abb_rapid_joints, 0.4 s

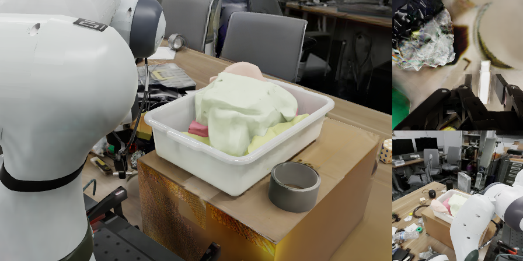R joints 35 80 12 -72 -25 150 -75, 466 480 12, 0 -1 -100, -70 -71 1, 30. Camera -128 -355 727, 65 58 -49, 66 -75 0
MoveAbsJ [35.3,79.7,11.8,-72.2,-24.8,150.1,-75.3], vmax, fine, tool0;
g_MoveTo 29.7;

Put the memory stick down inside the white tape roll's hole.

MoveAbsJ [35.2,79.4,11.7,-72.9,-24.8,150.4,-75.2], vmax, fine, tool0;
g_MoveTo 0.0;
